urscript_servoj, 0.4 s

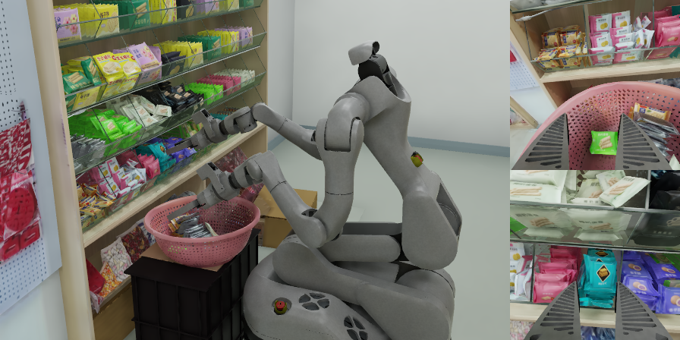R joints -26 -23 -12 -105 40 -58 -25, 767 -234 150, 90 0 -44, 3 -100 5, 66. L joints 53 4 24 -130 -29 69 51, 566 101 47, 82 8 -56, 1 -99 -13, 88. Base. Camera -347 1677 858, 35 -87 -34, -93 -37 0
servoj([-0.4525, -0.3942, -0.2022, -1.8333, 0.6935, -1.0076, -0.4401]) # right
rq_move(116) # right
servoj([0.9180, 0.0701, 0.4193, -2.2757, -0.5110, 1.1961, 0.8857]) # left
rq_move(68) # left
set_base([0.000, 0.000, 0.0000])

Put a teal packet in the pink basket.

servoj([-0.3646, -0.3099, -0.1471, -1.7249, 0.6350, -1.0679, -0.3916]) # right
rq_move(114) # right
rq_move(66) # left
set_base([0.000, 0.000, 0.0002])
